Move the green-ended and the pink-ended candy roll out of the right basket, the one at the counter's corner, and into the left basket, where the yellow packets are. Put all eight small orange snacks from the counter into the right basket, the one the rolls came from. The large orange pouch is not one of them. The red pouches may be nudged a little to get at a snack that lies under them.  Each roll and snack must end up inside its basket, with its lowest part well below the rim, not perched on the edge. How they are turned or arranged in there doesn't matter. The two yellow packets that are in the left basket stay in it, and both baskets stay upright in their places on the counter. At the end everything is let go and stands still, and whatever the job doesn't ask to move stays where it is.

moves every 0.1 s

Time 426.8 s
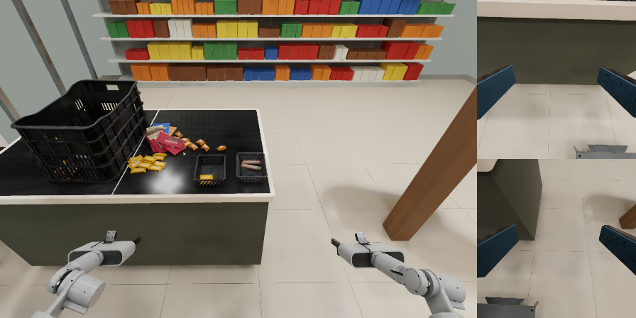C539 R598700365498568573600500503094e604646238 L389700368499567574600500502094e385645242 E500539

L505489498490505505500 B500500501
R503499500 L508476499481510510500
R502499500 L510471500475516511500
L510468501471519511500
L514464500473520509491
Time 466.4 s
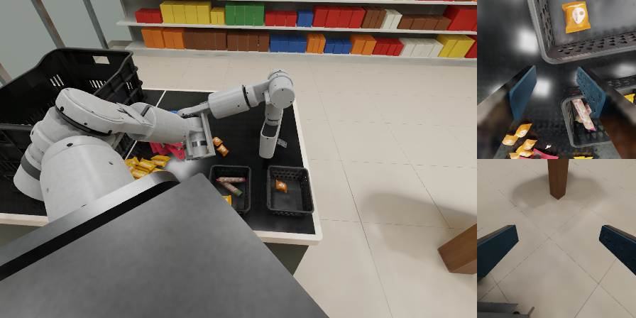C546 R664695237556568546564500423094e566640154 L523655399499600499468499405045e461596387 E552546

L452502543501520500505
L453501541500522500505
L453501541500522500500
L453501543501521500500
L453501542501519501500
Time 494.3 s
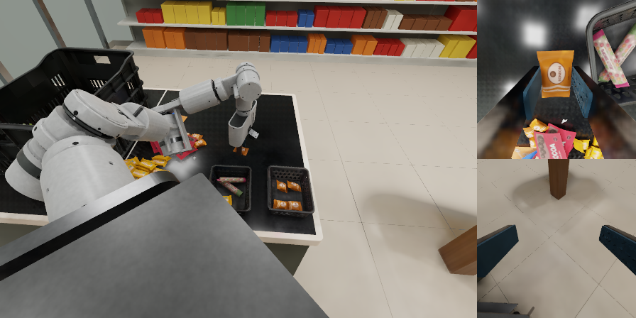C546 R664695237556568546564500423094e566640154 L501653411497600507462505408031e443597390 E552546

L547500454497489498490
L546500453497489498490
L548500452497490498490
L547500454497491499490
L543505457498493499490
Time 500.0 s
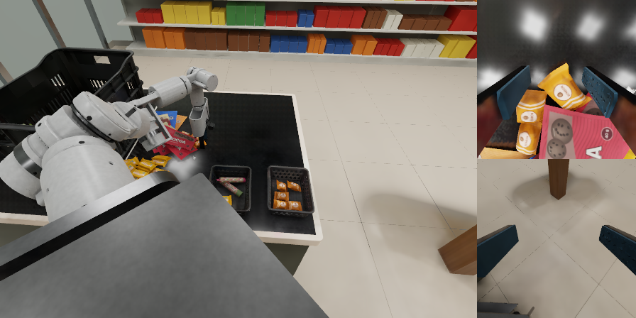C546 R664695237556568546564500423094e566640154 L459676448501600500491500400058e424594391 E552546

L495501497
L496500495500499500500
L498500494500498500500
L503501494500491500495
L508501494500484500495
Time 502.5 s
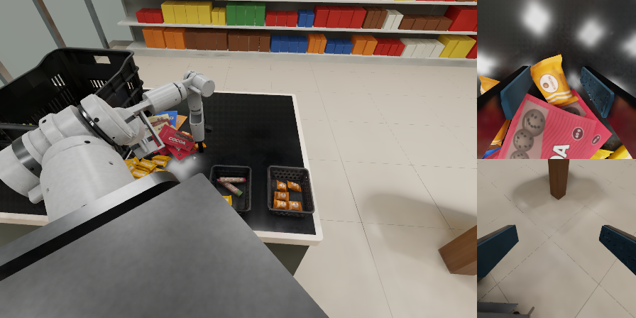C546 R664695237556568546564500423094e566640154 L457676442499600500511500401054e418598387 E552546

L501503499500491500494
L492502501
L494501501
hold
hold
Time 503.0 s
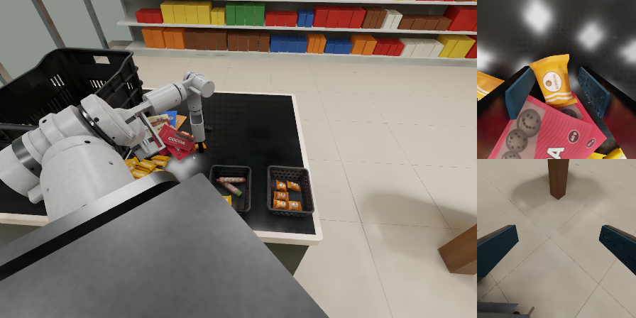C546 R664695237556568546564500423094e566640154 L456677442499600500519500402050e418599387 E552546

hold
L500500500500500500460
L500500500500500500460
L500501500500500500461
L500501500500500500466
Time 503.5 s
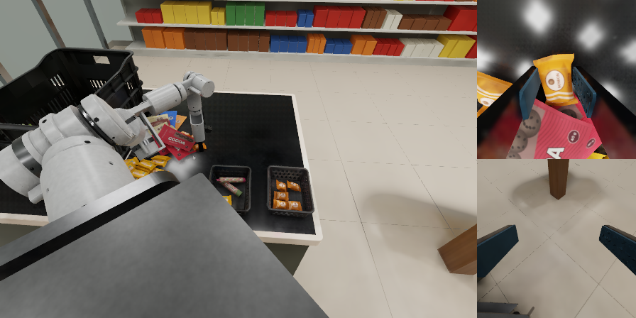C546 R664695237556568546564500423094e566640154 L456677442499600500519500402035e418599387 E552546

L500500500500500500466
L500500500500500500466
L501499500
L502497501
L506497501
L509498500
L510499500
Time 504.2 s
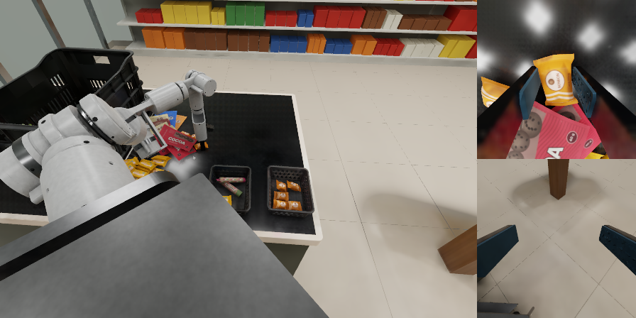C546 R664695237556568546564500423094e566640154 L459675442500600500519500402035e420599387 E552546

L511499501
L506499501
hold
hold
hold
L500486500
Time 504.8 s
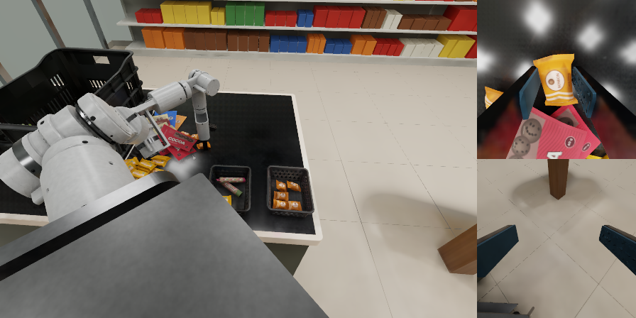C546 R664695237556568546564500423094e566640154 L461675442500600500519500402035e422599388 E552546

L500471500
L505457497
L509449493
L525464482500501499490
L540481471500503499490
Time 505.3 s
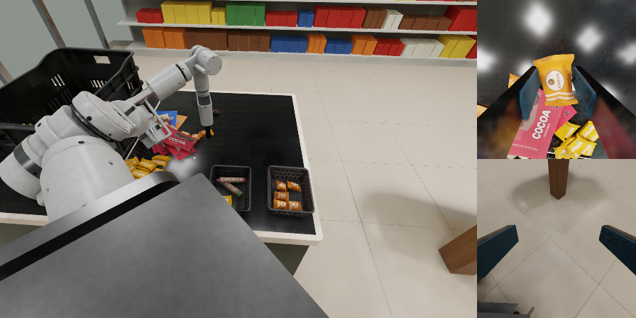C546 R664695237556568546564500423094e566640154 L469654436500600500518500402035e424593391 E552546

L547493464500505500490
L550500462500505500490
L552500461500506500490
L552500460499506500490
L552500461499506499490
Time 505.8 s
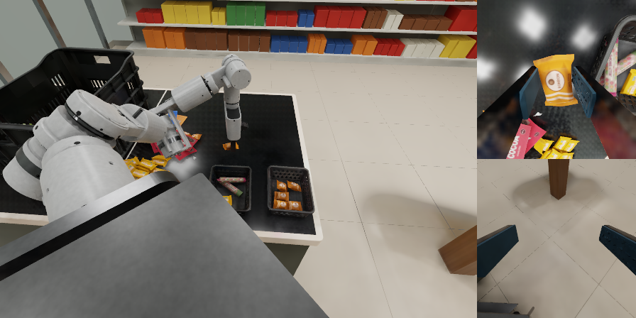C546 R664695237556568546564500423094e566640154 L496653415499600499509499400035e441599389 E552546

L551500462500507499490
L551500461500507500490
L553500460500507500490
L552500461500507499490
L551500461500506499490
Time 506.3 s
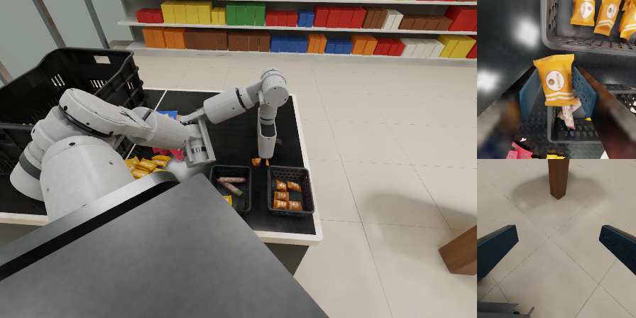C546 R664695237556568546564500423094e566640154 L523653393500600499496499400035e464602382 E552546

L551500461500506500490
L553499459500506500490
L549504462500504499490
L546508465500504499490
L530523477
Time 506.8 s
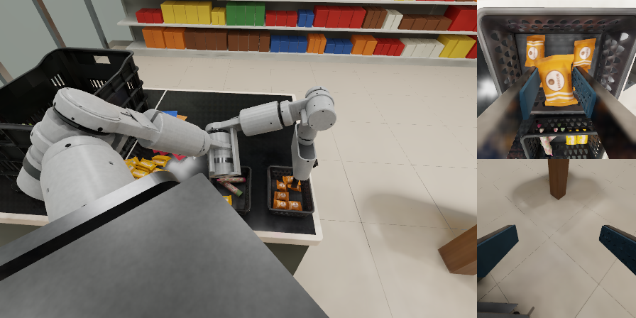C546 R664695236556568546564500423094e566640154 L548656374500600499488499401035e485600372 E552546

L514539488
L505537495
L501529498
L499515500500500500514
L499504500500500500510
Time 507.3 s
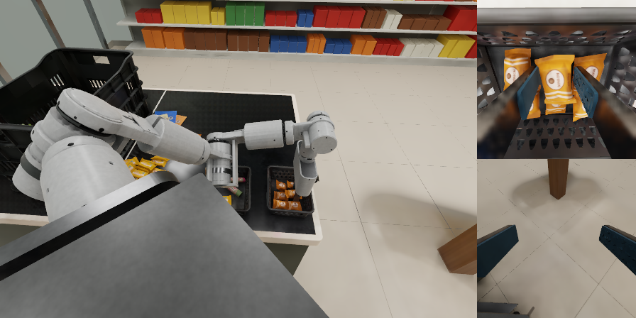C546 R664695237556568546564500423094e566640154 L550670372500600499488499401042e485605368 E552546

L500501500500500500507
hold
hold
hold
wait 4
L500486500
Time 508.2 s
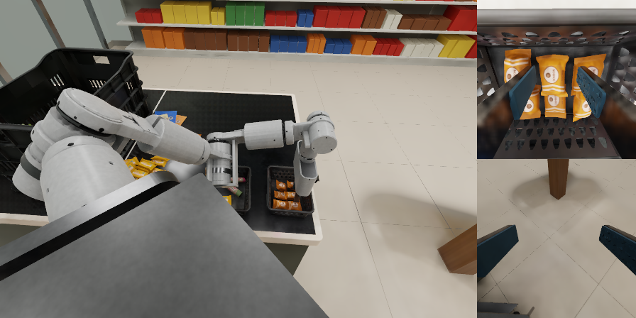C546 R664695237556568546564500423094e566640154 L550669372500600499488499401045e484604368 E552546

L500471500
L492465508
L483464516
L468479529500501500500
L457494538500502500500
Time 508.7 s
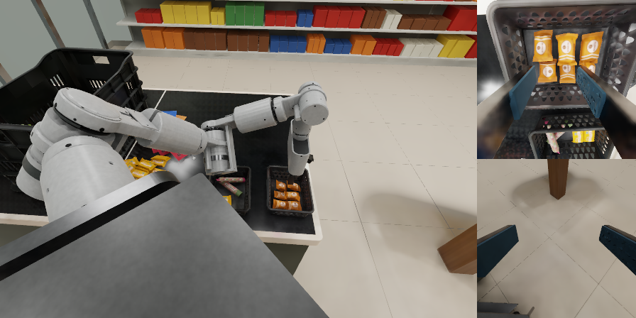C546 R664695237556568546564500423094e566640154 L544654379501600500486500401045e481600375 E552546

L452500541500502501500
L452501542500503501500
L452501543500503500500
L453501541500503500500
L451501542500503501504
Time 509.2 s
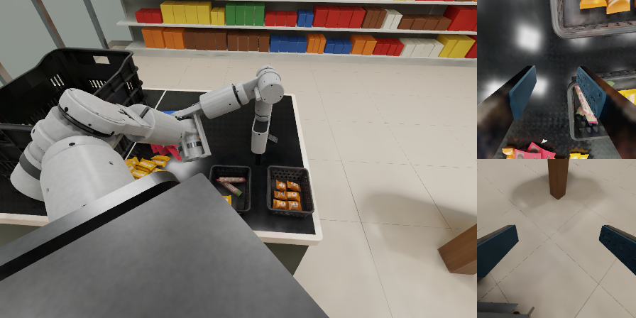C546 R664695237556568546564500423094e566640154 L515654404500600499479499402046e456599387 E552546

L451501543500503500500
L452501542500503500500
L451500542501503501500
L452500542501503500500
L452501541500503500500
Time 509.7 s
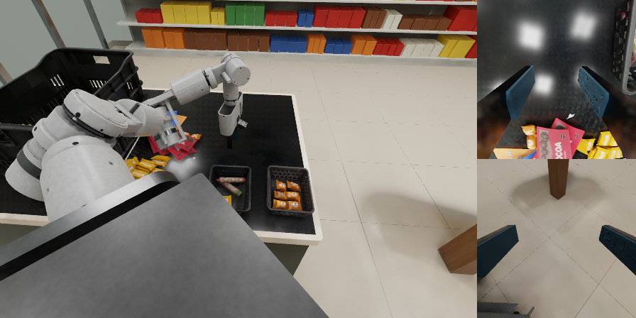C546 R664695237556568546564500423094e566640154 L490655427500600499471499404049e436592393 E552546

L452501541500503500500
L453500541500502500500
L453500541500502500500
L452500541500502500500
L461506534
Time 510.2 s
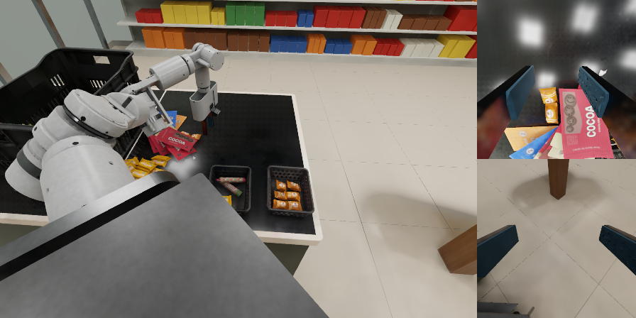C546 R664695237556568546564500423094e566640154 L466656447500600499466499406049e425584396 E552546

L468511528
L482518516
L494523506
L499514501
L500503500
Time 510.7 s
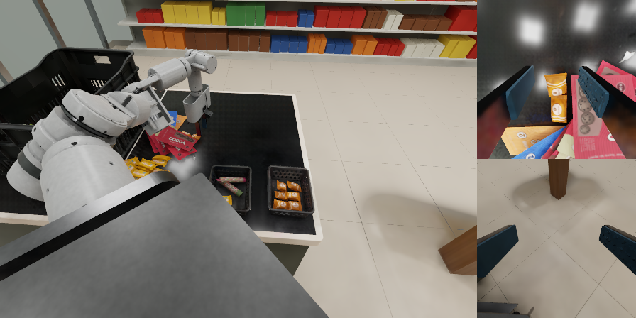C546 R664695237556568546564500423094e566640154 L458664455500600499467499406049e427583396 E552546

hold
hold
L487505509
L474511518500498501500
L479515515501497501500
L487517510
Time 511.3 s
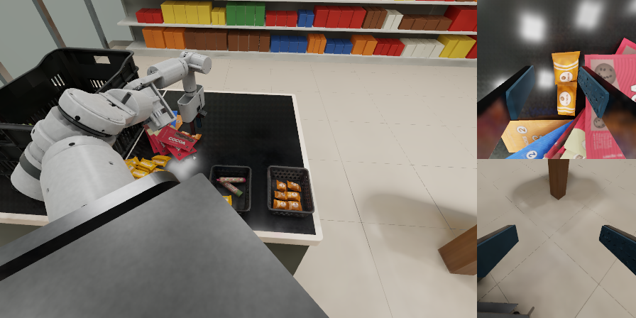C546 R664695237556568546564500423094e566640154 L450668461499600500468500405049e428581397 E552546

L494512504
L498506499
L499503495
L497501491
L496504494
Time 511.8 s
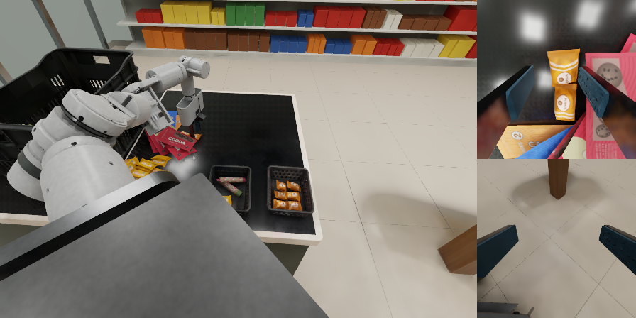C546 R664695237556568546564500423094e566640154 L449671460500600500468500405049e427583396 E552546

L498507498
L500510499
L500512500
L500510501
L501507501
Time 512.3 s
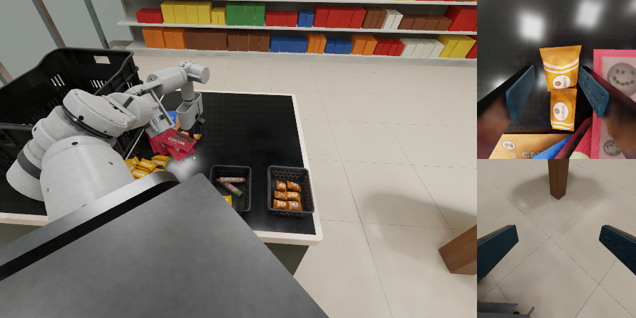C546 R664695237556568546564500423094e566640154 L448676459499600500469500405049e428585396 E552546

L501503500
hold
hold
hold
hold
L500501500500499500460
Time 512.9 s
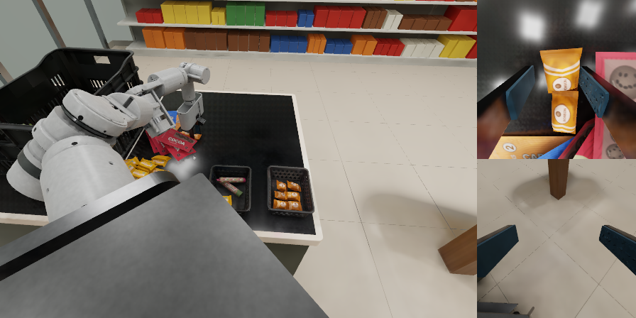C546 R664695237556568546564500423094e566640154 L448676459499600500469500405044e428585396 E552546

L500501500500499500460
L500500500500500500462
L500500501500500500467
L500501500500500500467
L500500500500500500467
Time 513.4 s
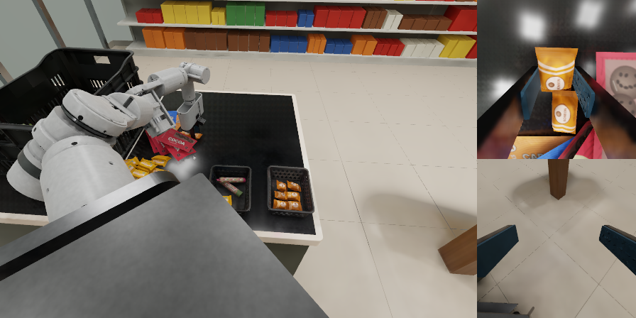C546 R664695237556568546564500423094e566640154 L448676459499600500469500405034e428585396 E552546

L500499500
L502497500
L507497499
L512497498
L508498498
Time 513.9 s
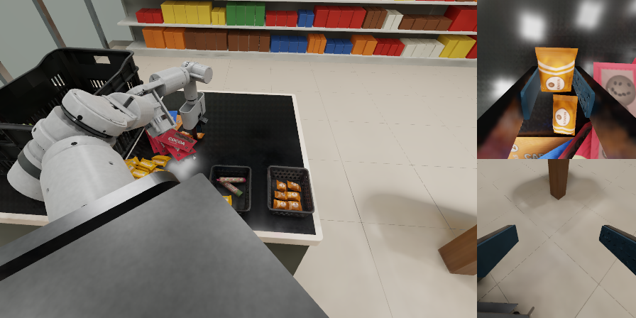C546 R664695237556568546564500423094e566640154 L451675459499600500469500405034e429585396 E552546

L502500499
hold
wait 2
L500487500
L500473500
L503459498
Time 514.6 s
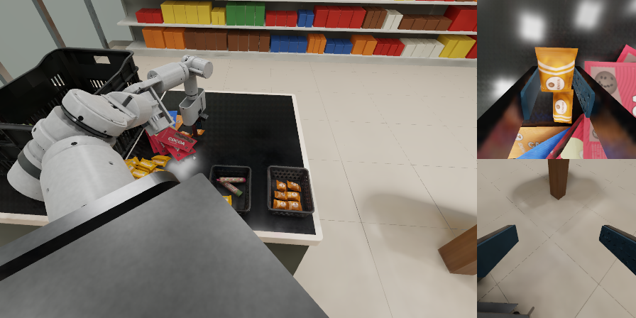C546 R664695237556568546564500423094e566640154 L452667458499600500469500405034e427584396 E552546

L506450495
L521463484
L533480472500499500490
L541493465500499500490
L545499462500498500490
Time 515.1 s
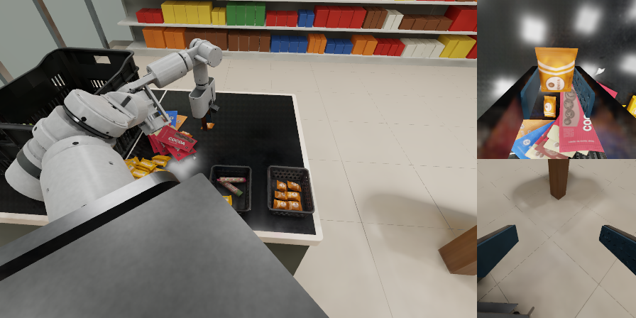C546 R664695237556568546564500423094e566640154 L468652446500600500472500404034e425584395 E552546

L547501460499498499490
L547501461500498499490
L546501461500498500490
L546501461500498500490
L548501460500497500490
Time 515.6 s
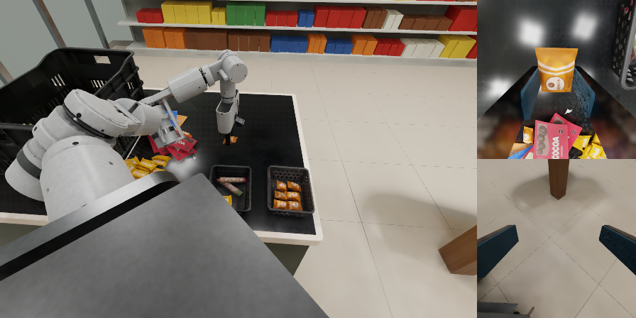C546 R664695237556568546564500423094e566640154 L492653424500600500478500402034e437593392 E552546

L547500461499497500490e538517491
L548500460499498499490
L548500460500497499490
L548501460500498500490
L548500460500498500490
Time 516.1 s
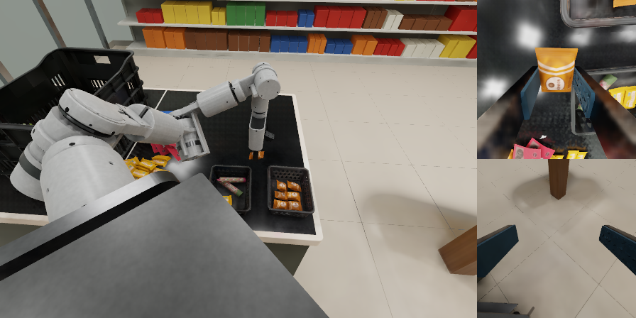C546 R664695237556568546564500423094e566640154 L518653402500600499484499401034e458599386 E552546

L547500461500498499490
L547500461500498499490
L544504462
L542508465500499500490
L529522476
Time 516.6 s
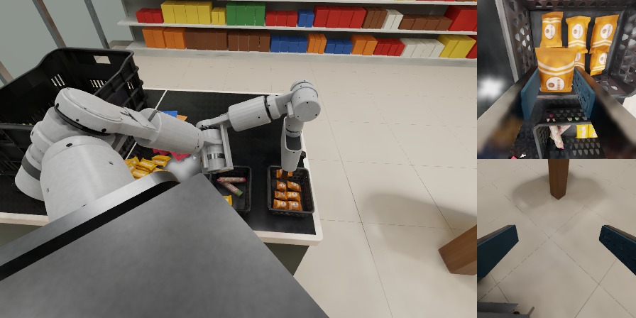C546 R664695236556568546564500423094e566640154 L541656383501600500488500401034e478601376 E552546

L515535488
L505534495
L501526498
L500514499500500500514
L500504500500500500510
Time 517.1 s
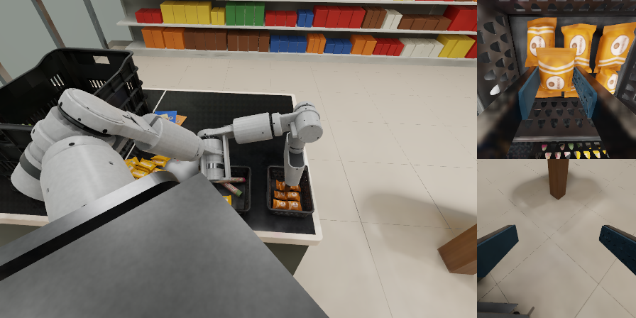C546 R664695237556568546564500423094e566640154 L543669380500600500488500401040e478606372 E552546

L500501500500500500507
hold
hold
hold
hold
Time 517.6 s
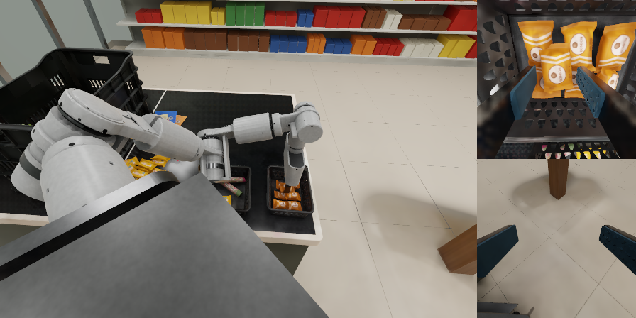C546 R664695237556568546564500423094e566640154 L543669380500600500488500401044e478605373 E552546

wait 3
L499485501
L499470501
L488467510
L476468520
L462482530500501502500
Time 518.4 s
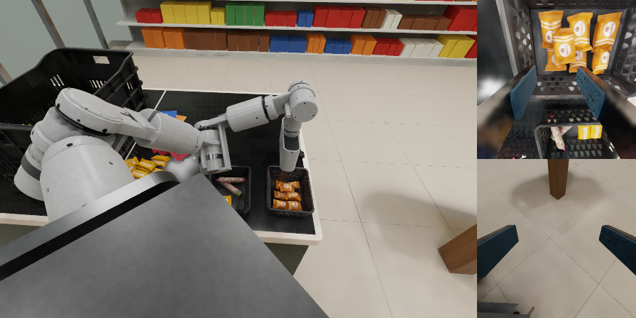C546 R664695237556568546564500423094e566640154 L536655386500600500487500401044e474601378 E552546

L452496538500502502500
L448501541501502502500
L449501540501502503500
L448501540501502503500
L448501541501502503500
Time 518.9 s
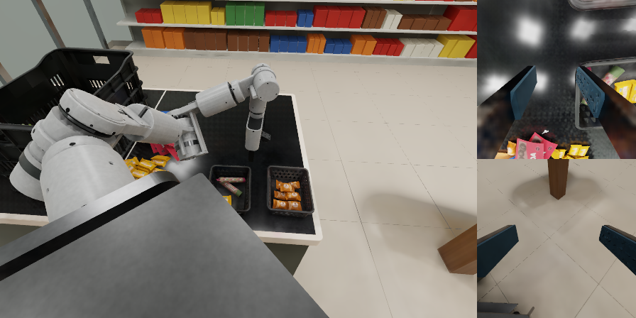C546 R664695237556568546564500423094e566640154 L509654408495600501482500402044e453598388 E552546

L449501540501502503500
L448500540501502504500
L447500540501502504500
L448500540501503503500
L448500541501503503504
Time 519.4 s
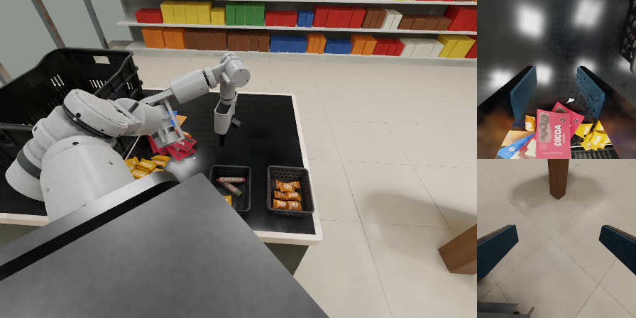C546 R664695237556568546564500423094e566640154 L484654428490599503476500403044e436592393 E552546

L448500540500502503500
L449500539500501503500
L449500540501501503500
L449500540501502503500
L449500539500502502500
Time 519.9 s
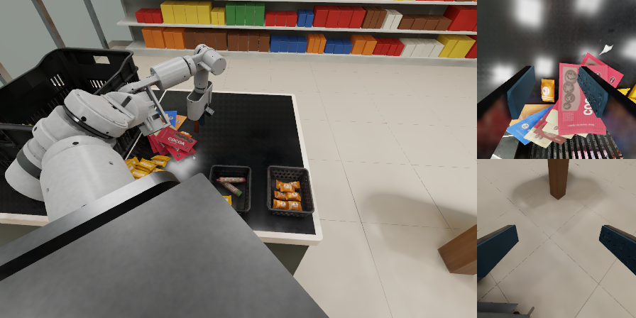C546 R664695237556568546564500423094e566640154 L456655450484599504471499404047e425583396 E552546

L456505534
L463511529501500501500
L479518517
L490524506
L497514502
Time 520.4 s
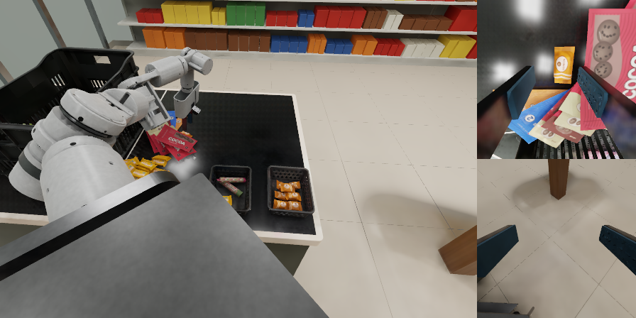C546 R664695237556568546564500423094e566640154 L440662463484599505471500404047e426580397 E552546

L499503500
hold
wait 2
L500506501
L499512503500499500500
L498516502
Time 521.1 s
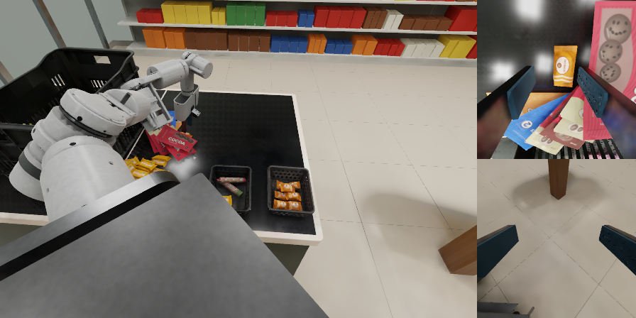C546 R664695237556568546564500423094e566640154 L439666463483598504471499404047e427581397 E552546

L497519501
L497512496
L497505492
L498506495
L497509498
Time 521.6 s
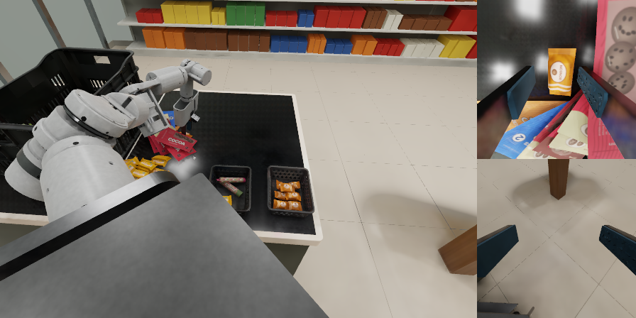C546 R664695237556568546564500423094e566640154 L437672462483598505471500404047e426584396 E552546

L498511500
L498512501
L499509501
L499506500
L500503500500500500460
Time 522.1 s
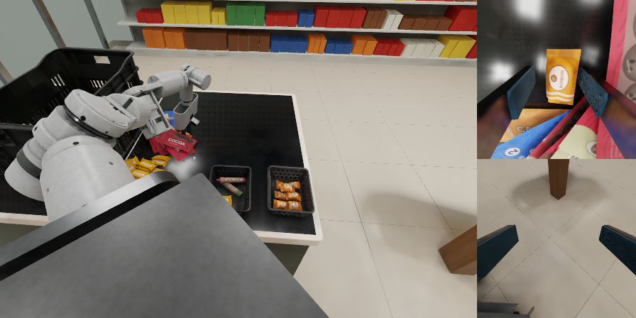C546 R664695237556568546564500423094e566640154 L437676462483598505472500404042e427585395 E552546

L500501500500500500460
L500500500500500500463
L500500500500500500471
L500501500500500500471
L500501500500500500471
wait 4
L505487499
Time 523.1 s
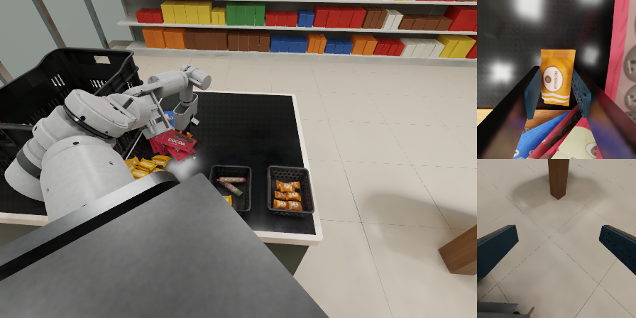C546 R664695237556568546564500423094e566640154 L437676462483598504471499404030e427585396 E552546

L511474498
L518460497
L524449495
L533459484
L539473472500499499490
